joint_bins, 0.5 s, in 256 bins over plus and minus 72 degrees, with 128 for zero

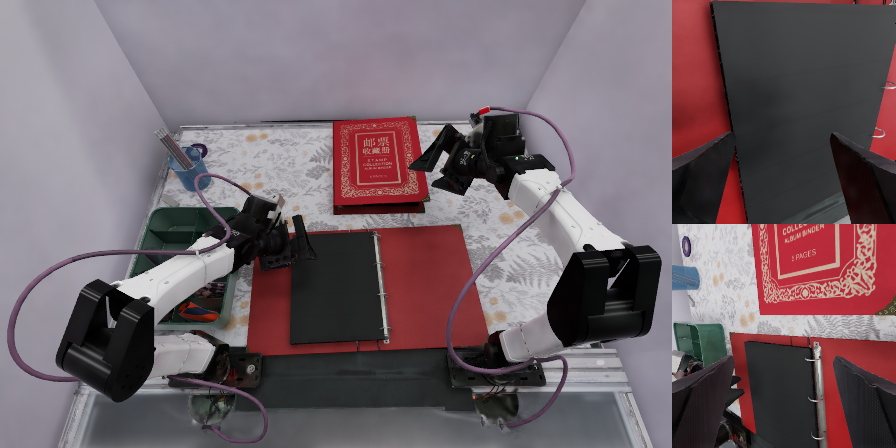R joints 5 88 69 -23 -26 37, 393 -171 208, 63 50 -60, -7 -73 -68, 79. L joints -25 75 40 -21 12 -36, 244 130 77, 41 -41 -81, 4 -88 47, 80. Camera -128 21 852, 52 2 -86, 0 -100 -2

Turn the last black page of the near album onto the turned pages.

118 174 183 105 120 113 255 124 132 124 132 121 127 221
